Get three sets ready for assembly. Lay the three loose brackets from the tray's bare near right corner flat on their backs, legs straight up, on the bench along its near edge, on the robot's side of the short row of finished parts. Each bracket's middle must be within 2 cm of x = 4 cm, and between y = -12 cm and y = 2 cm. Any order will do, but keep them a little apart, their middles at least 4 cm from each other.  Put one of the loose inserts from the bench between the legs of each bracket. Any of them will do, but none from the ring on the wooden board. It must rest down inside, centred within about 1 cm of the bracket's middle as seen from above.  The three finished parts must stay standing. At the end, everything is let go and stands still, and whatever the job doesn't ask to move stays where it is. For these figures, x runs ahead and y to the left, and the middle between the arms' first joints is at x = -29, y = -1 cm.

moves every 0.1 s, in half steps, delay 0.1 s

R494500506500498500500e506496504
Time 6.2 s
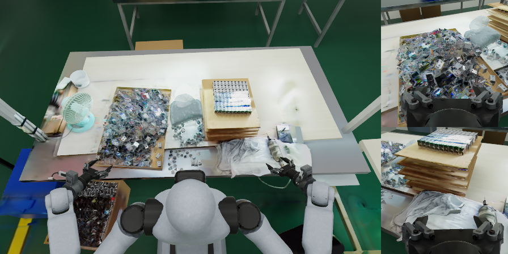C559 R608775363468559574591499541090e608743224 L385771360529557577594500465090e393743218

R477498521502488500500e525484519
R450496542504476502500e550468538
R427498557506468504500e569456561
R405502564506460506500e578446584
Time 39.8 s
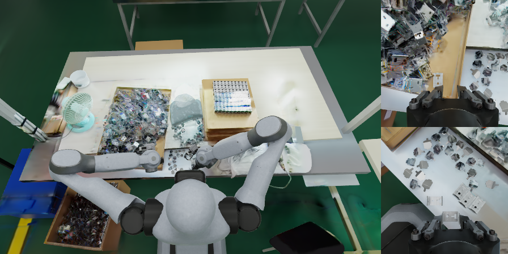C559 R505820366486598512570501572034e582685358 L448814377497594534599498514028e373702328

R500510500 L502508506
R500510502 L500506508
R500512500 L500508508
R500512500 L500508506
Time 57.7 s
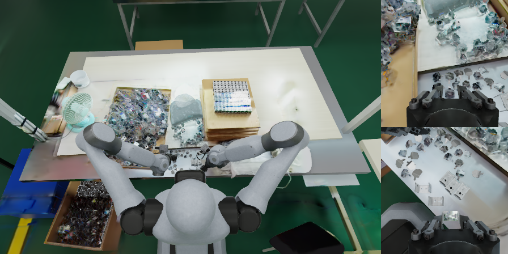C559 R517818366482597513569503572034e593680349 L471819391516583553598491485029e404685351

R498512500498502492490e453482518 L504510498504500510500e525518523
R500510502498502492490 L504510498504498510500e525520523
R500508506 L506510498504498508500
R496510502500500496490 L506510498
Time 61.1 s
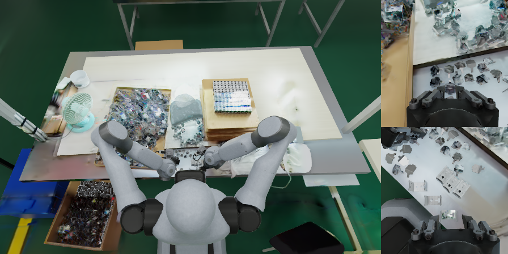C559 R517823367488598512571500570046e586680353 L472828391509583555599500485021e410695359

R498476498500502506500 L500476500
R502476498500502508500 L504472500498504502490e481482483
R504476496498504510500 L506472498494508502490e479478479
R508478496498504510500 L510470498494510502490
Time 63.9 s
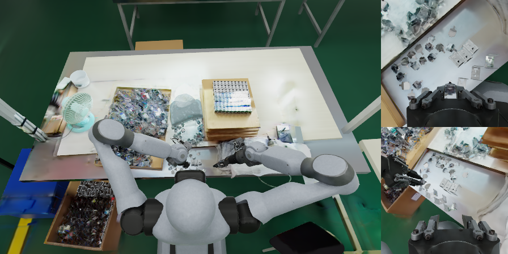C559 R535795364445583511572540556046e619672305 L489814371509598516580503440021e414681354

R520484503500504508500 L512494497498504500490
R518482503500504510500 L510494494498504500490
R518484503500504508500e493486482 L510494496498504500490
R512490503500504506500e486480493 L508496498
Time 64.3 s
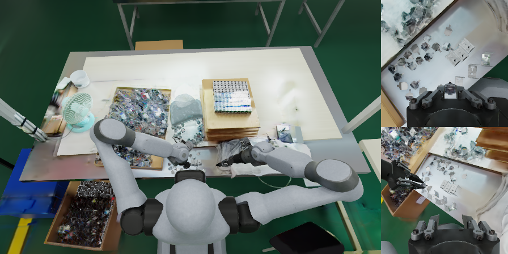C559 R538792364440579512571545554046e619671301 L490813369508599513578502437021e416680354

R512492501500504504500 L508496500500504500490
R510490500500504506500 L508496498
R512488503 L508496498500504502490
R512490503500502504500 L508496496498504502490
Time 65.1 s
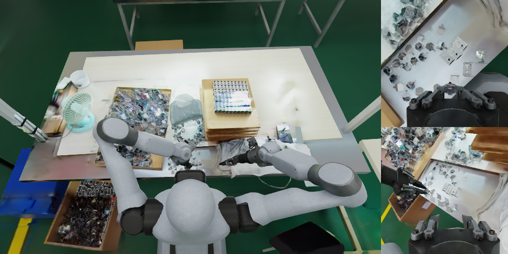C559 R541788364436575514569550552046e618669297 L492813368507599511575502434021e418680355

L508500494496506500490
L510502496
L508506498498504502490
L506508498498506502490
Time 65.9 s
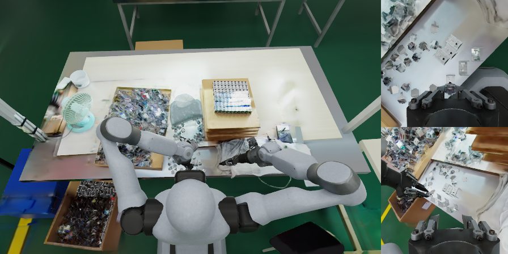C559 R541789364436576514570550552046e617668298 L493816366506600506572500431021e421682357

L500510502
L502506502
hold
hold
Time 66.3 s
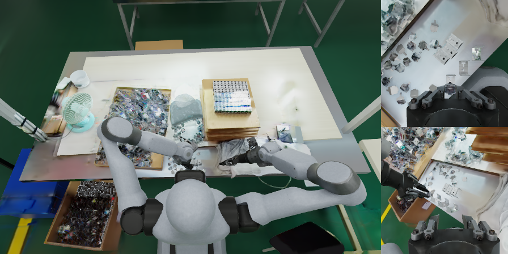C559 R541789364436576514570550552046e617668298 L493817366506600506572500430021e421683358

hold
L506506504502504500490
L510514504
L508520502500504500490
L506522504
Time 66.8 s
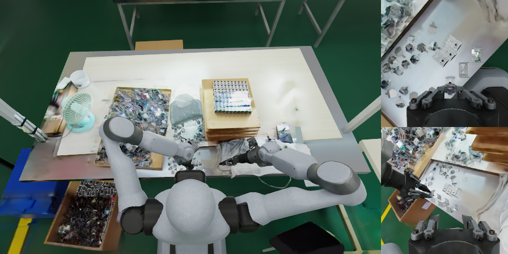C559 R541789364436576514570550552046e617668298 L495819367506600507570500429021e422685359

L502522504
L502522502
L500522500
L500522500
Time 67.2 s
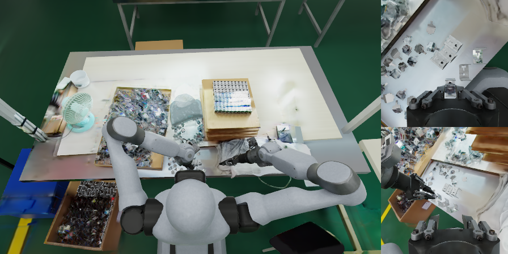C559 R541789364436576514570550552046e617668298 L495824367506600506570500428021e424688361

L500518500
L500514500
L500506500500502500514
L500502500500502500512
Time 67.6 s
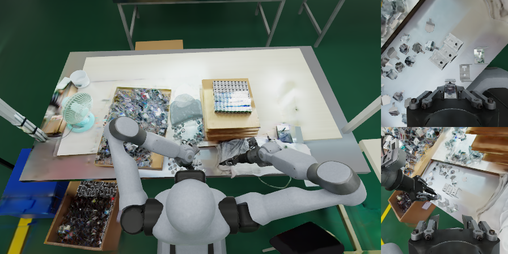C559 R541789364436576514570550552046e617668298 L495826367506600506570500428021e425690362

L500500500500500500510
hold
hold
hold
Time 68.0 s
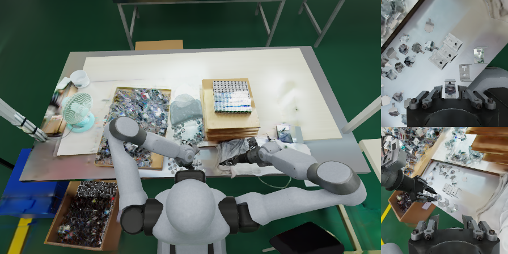C559 R541789364436576514570550552046e617668298 L495826367506600506569500428031e424689362

hold
L500484500
L500470500
L502456508502510494500
L499450512507518486500
L495464526509524480500
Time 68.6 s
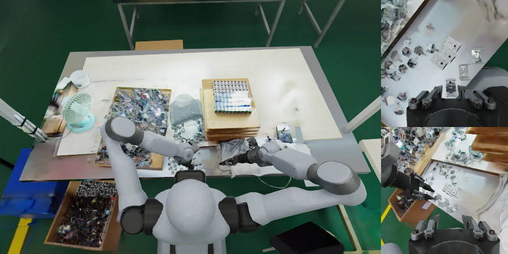C559 R541789364436576514570550552046e617668298 L495819369511599508565499424031e419686359

L492480534509528478500e445482467
L486496541509526480500e463480472
L480502545509524482500
L482506545509522482500
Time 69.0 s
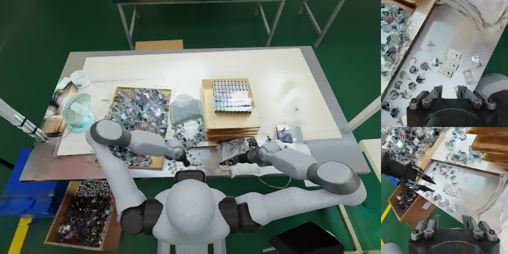C559 R541789364436576514570550552046e617668298 L494817377528595510546496412031e409684353

L486506543509522482500e477498485
L486506539507522484500e488494489
L482506543509520486500
L486506539507516486500
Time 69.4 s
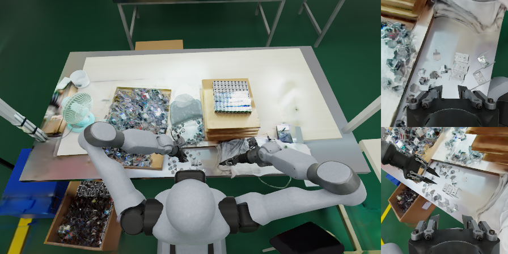C559 R541789364436576514570550552046e617668298 L492817385542590510530497405031e403685351

L487506529505514488500
L491504524504510492495
L491506518502506494495
L495506514502508494500
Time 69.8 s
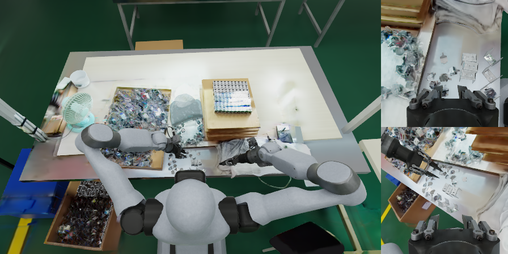C559 R541789364436576514570550552046e617668298 L491818389549587509522498402028e400688350

L493508514502508494500
L493510514504508494500
L493512512504506494500
L496514506502506494500
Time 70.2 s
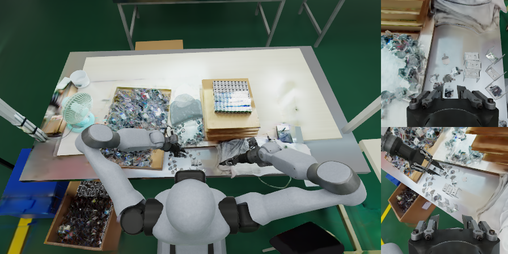C559 R541789364436576514570550552046e617668298 L490820392553584508516500401027e399690351

L496514502502508496500
L496510502
L498508502
L500508500
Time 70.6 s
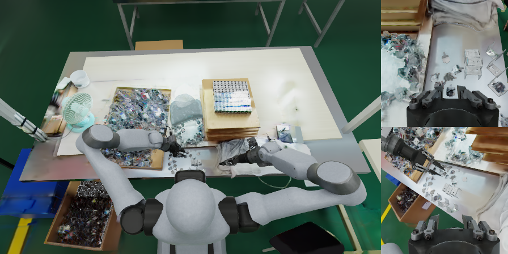C559 R541789364436576514570550552046e617668298 L490822392555583507512500401027e399693351

L500510500500500498500
L500510500
L498508500
L498504500
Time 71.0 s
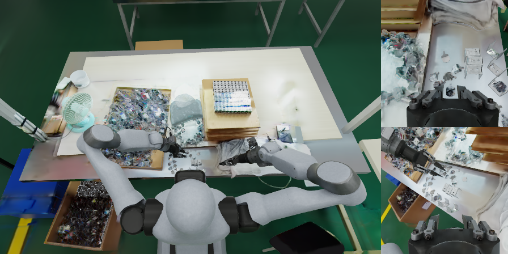C559 R541789364436576514570550552046e617668298 L490824392555583507512500401027e399694352

hold
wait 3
L500506500
L500512500500502500500
L500516500
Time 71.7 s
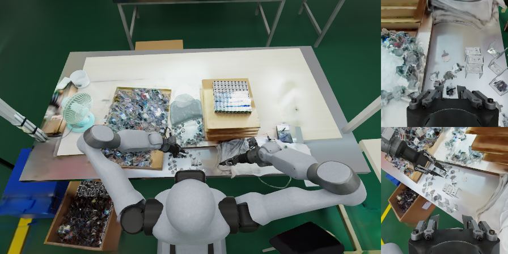C559 R541789364436576514570550552046e617668298 L490825392556583507512501401027e399695352

L500516500
L500516498
L500516498
L502510498500502500473
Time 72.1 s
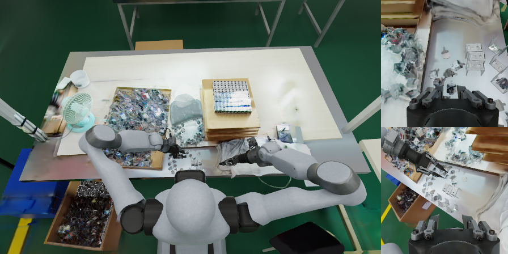C559 R541789364436576514570550552046e617668298 L490828392556583507512500401027e400696353

L502504500500502500473
L502500500500500500482
L502500498500500500482
L502500496498500500482
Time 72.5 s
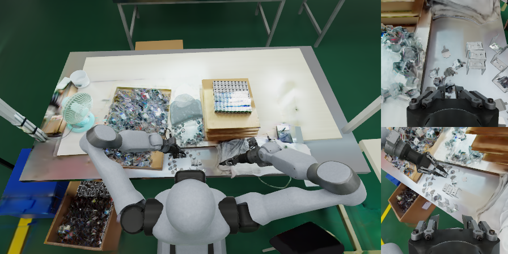C559 R541789364436576514570550552046e617668298 L490829393556583507512501401019e400697353

L502484496
L502468498
L506454494498488510490
L513450485493474518490
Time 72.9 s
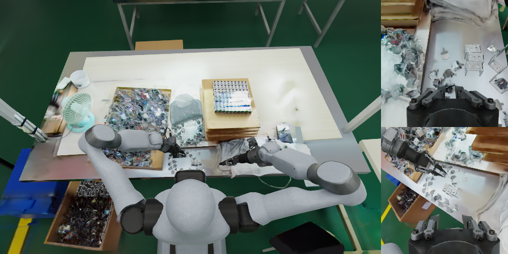C559 R541789364436576514570550552046e617668298 L488825392552585508517499401019e400693352

L530454465491476518490
L532468455491476518490
L532478451491476516490
L534482452491480516490
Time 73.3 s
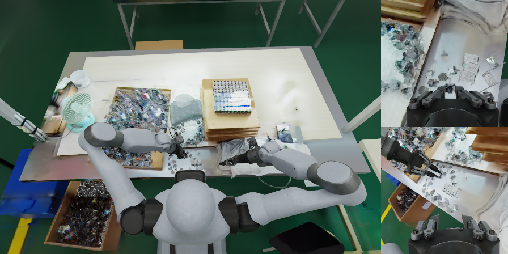C559 R541789364436576514570550552046e617668298 L493818386538592511537496407019e406685352

L532484455491480516490e565460513
L532482459493480516490e576452509
L524484463495480516490
L524486463493482514490
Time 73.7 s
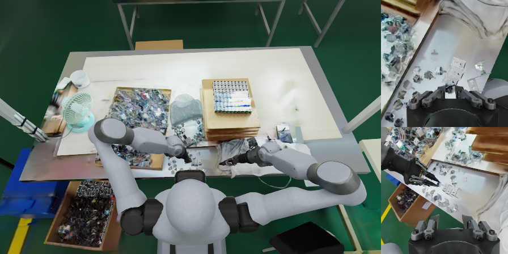C559 R541789364436576514570550552046e617668298 L498815378525596511553496415019e418679354

L524488465493484514490
L523486471495486512490e558476503
L519488479498490508490
L513492489498492506490
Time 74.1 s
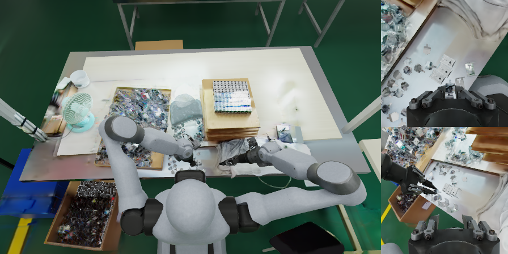C559 R541789364436576514570550552046e617668298 L502814371516598509562497422019e427675355

L511496488498494506490
L510494490500494504490e506510508
L510494490498494504490e498518510
L513498485496492504490
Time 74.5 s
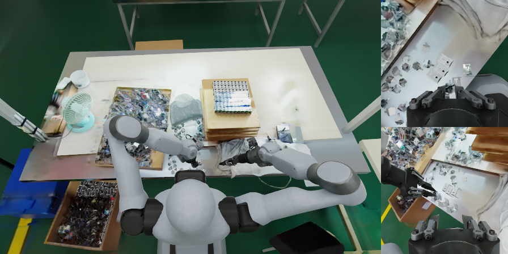C559 R541789364436576514570550552046e617668298 L503813369511599508566499425019e431675356

L513500489498492504490
L513502489498494504490e505520514
L508506492498494504490e495532518
L510508492496494504490
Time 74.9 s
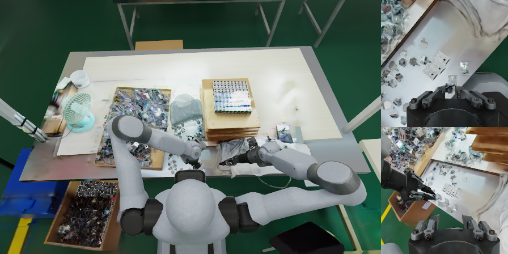C559 R541789364436576514570550552046e617668298 L505814367507599507570500429019e432678358

L506506496
L506506500e483532513
L502508500500498500490e473540517
L504508496
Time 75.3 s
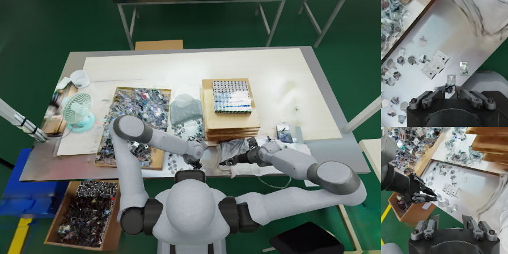C559 R541789364436576514570550552046e617668298 L505816367505600507572501430019e432683360

L504508498
L504506502
Le486522507
Le486520505
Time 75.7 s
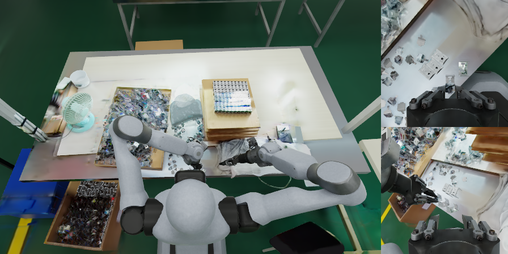C559 R541789364436576514570550552046e617668298 L505817367505600507572501430019e430686362

L504498498
hold
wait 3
L500508500500502500490
L502516502500504500490
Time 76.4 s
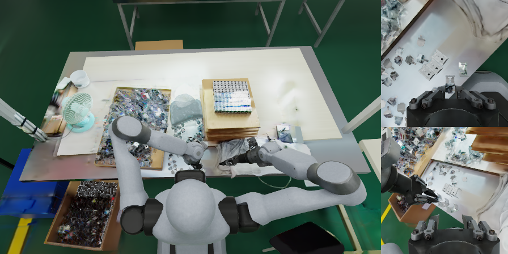C559 R541789364436576514570550552046e617668298 L506817367506600507571500430019e429689363

L502522502
L502522502500502502490e497532512
L500522500e495536512
L504522498
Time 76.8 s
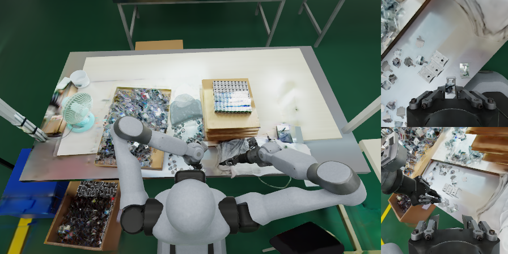C559 R541789364436576514570550552046e617668298 L506821367505600507570501429019e429693364

L502522500
L500522502
L500520498
L500516498e492526506
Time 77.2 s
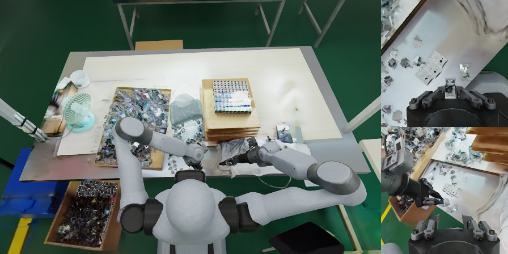C559 R541789364436576514570550552046e617668298 L506825367506600507570501429019e429697366

L500508498500502500515e490520504
L500504498500500498515
L502500500500500500513
hold
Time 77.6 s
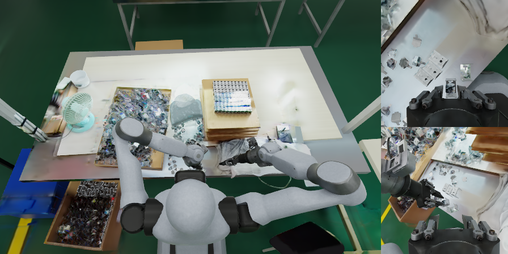C559 R541789364436576514570550552046e617668298 L506826368506600507570501429032e428699366

hold
hold
hold
L500484500
L500468500
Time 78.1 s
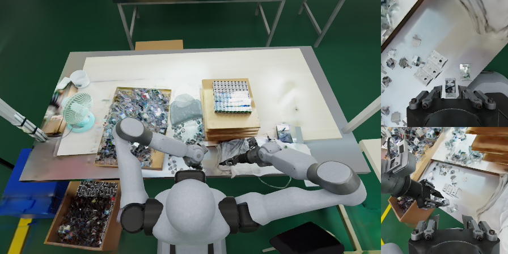C559 R541789364436576514570550552046e617668298 L506825367505600506570501429032e428698366

L500456506506490496500
L498454510512478495500
L491468522516472495500
L488480534518470493500e464524498
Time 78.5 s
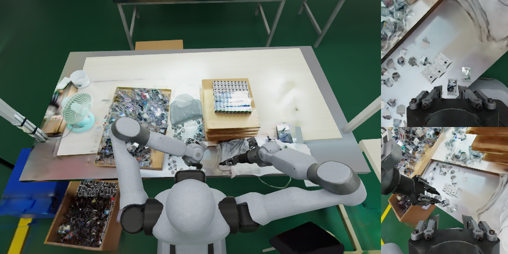C559 R541789364436576514570550552046e617668298 L506817370507599515579504439032e425696364

L484494537518468493500e458550504
L488504534516466493500
L490508534516468493500
L488508538516468493500e480552507
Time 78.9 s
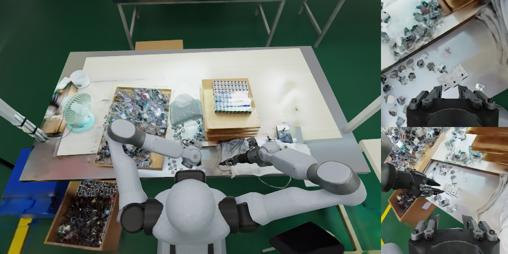C559 R541789364436576514570550552046e617668298 L503816379507595530592506461032e420702365

L482510535516468493500e480562507
L488510534514468491500
L491506532514470495500
L488506534516472495500
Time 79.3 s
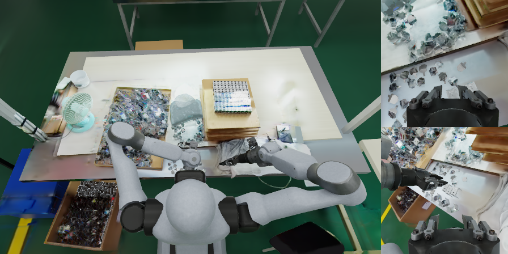C559 R541789364436576514570550552046e617668298 L500817387502590543599505484032e419709366

L493506526512480497500e506524506
L491508516506486498500e502522504
L497506514504488496500
L495504514506490498500
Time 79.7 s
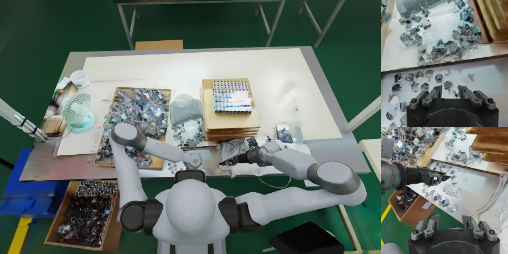C559 R541789364436576514570550552046e617668298 L499818392499587549600503497032e420713367

L495506514506490498500
L495508512506490498500
L494512510506488498500
L496512508506488498500
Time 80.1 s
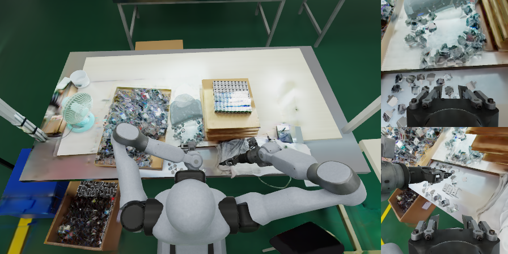C559 R541789364436576514570550552046e617668298 L498819394497585553600501505032e422715368

L496516506506490500500
L498516504506490500500
L498512500502494500500
L498510500
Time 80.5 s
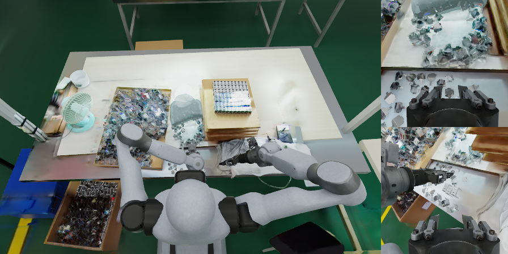C559 R541789364436576514570550552046e617668298 L498821395494583555599500511032e425717368

L496510502
L496512502502498500500e508498502
L498512502e508500502
L498510500
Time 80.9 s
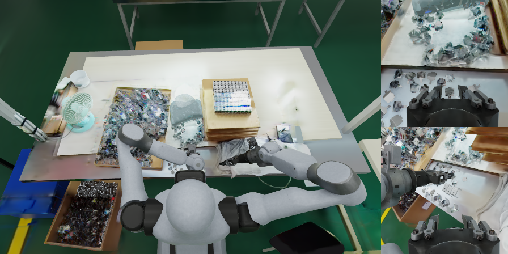C559 R541789364436576514570550552046e617668298 L498823395493583556599500512032e425718369

L498506500
hold
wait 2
L500508500
L500514500500502500500
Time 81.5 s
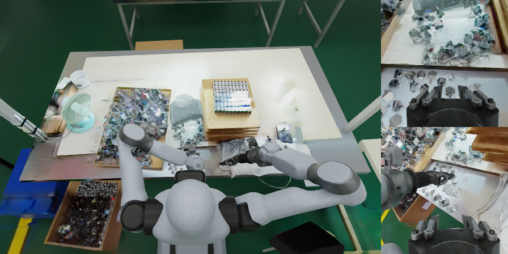C559 R541789364436576514570550552046e617668298 L498824395493583556599500512032e426718369

L500516498
L498516498
L500516500
L500516500
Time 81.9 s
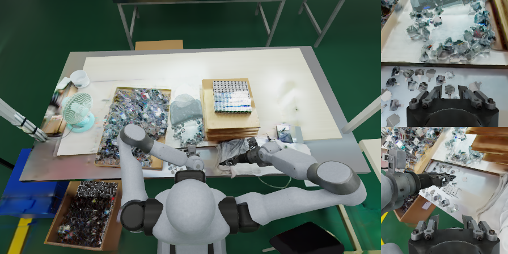C559 R541789364436576514570550552046e617668298 L498827395494583556599500511032e427720369

L500510500500502500467
L500504500500502500467
L498500500500500500478
L498500500500500500482
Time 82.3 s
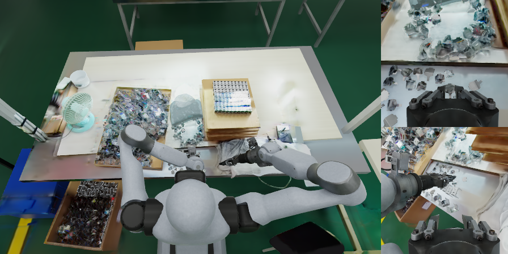C559 R541789364436576514570550552046e617668298 L498829395494583556599500511019e427720369

L498500500500500500481
L498500500500500500481
L498484500
L498468500
L508456492492514502490
L515452485484528505490
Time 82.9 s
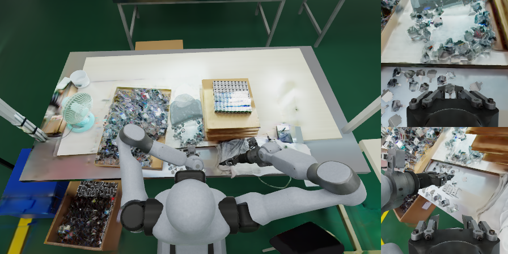C559 R541789364436576514570550552046e617668298 L498824394495584554600502507019e425717368

L523458479482532505490
L531470471484532505490
L534480463482532505490
L534482461482532505490
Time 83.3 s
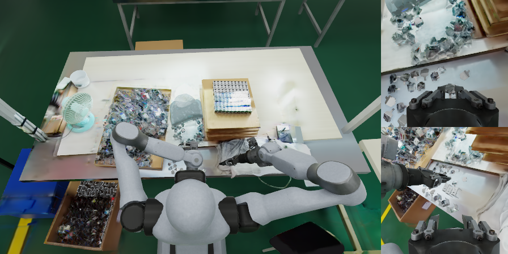C559 R541789364436576514570550552046e617668298 L503819387502591541598506482019e421712367

L534482465484530503490e494506500
L534484467484528503490e496514502
L532488467484526503490
L531486469486526505490
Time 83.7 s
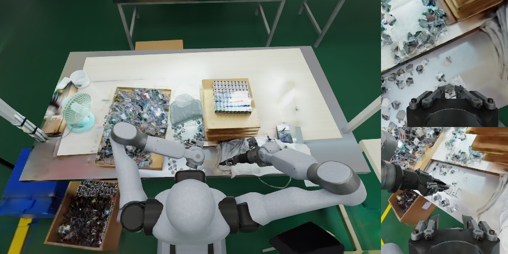C559 R541789364436576514570550552046e617668298 L508817380506596529592506461019e421711367

L529486469486526505490
L529486473486526503490e512510505
L523490481490520502490e508514504
L521492483492512502490
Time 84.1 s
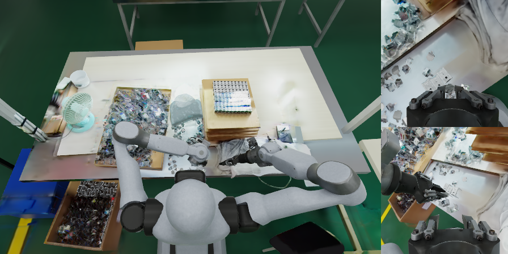C559 R541789364436576514570550552046e617668298 L513815374507598518583504444019e424711368

L517494485494510502490
L514494491496510502490
L512496491496510502490
L512494491496508500490
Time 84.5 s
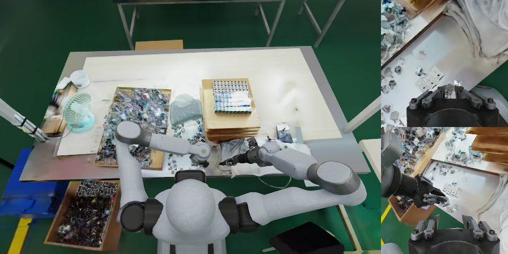C559 R541789364436576514570550552046e617668298 L515814371506599514579503438019e426711368

L512496491494508500490
L512498491494510502490
L512502491496508502490
L512506491496508500490
